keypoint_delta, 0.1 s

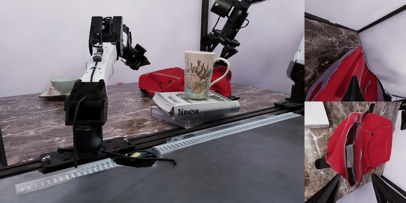R 249 96 1080, -37 88 30, -48 -46 74, 70. L -22 138 1252, 61 37 70, 55 -83 -4, 0. Camera 269, 0 25 97, 100 1 0

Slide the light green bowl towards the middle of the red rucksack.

R481502520495497510497496498 L495534504500502500500502500
